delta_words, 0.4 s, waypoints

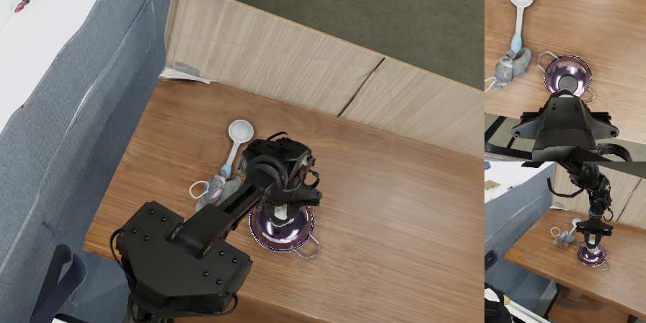R 55 815 316, -1 100 -3, 100 1 -8, 20. Camera 894, 0 90 43, 100 0 0

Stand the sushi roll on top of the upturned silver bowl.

R right 3 up 1 away 3 tipaway 1 tipright 1 close 20
